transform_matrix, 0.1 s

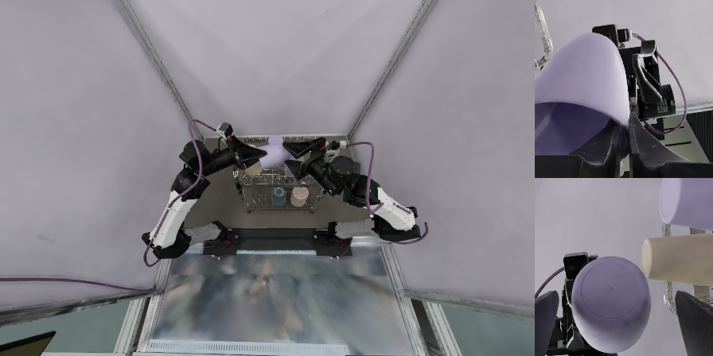R 180 -40 523, 84 54 -5, 1 -12 -99, 91. L 160 46 553, 42 -90 9, -16 2 99, 5. Camera -165 14 960, 50 3 -87, 1 -100 -3
right matrix: 0.539 0.014 0.842 0.180 -0.836 -0.116 0.537 -0.040 0.106 -0.993 -0.051 0.523; gripper: 0.091
left matrix: 0.893 -0.156 0.421 0.160 0.429 0.021 -0.903 0.046 0.132 0.988 0.086 0.553; gripper: 0.005

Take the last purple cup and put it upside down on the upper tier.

right matrix: 0.562 0.013 0.827 0.193 -0.823 -0.085 0.561 -0.022 0.078 -0.996 -0.037 0.526; gripper: 0.092
left matrix: 0.895 -0.157 0.418 0.160 0.426 0.020 -0.904 0.047 0.134 0.987 0.085 0.553; gripper: 0.000
